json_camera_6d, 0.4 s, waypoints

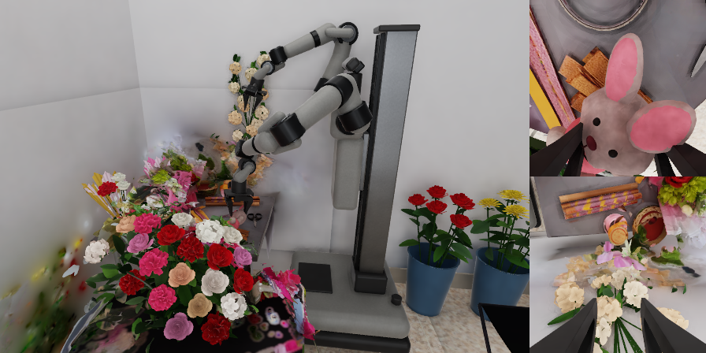R -66 -289 1390, -29 89 36, -95 -32 3, 34. L -101 142 1222, -5 97 25, 95 -3 31, 50. Camera 631, 0 -94 -34
{"right": {"position": [-0.066, -0.289, 1.390], "rotation": [-0.138, 0.337, -0.931, -0.948, -0.318, 0.026], "gripper": 0.034}, "left": {"position": [-0.101, 0.142, 1.222], "rotation": [-0.307, -0.251, 0.918, 0.951, -0.034, 0.309], "gripper": 0.050}}

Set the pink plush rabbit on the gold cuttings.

{"right": {"position": [-0.066, -0.289, 1.390], "rotation": [-0.139, 0.337, -0.931, -0.948, -0.318, 0.026], "gripper": 0.035}, "left": {"position": [-0.104, 0.150, 1.222], "rotation": [-0.300, -0.254, 0.920, 0.952, -0.023, 0.304], "gripper": 0.036}}
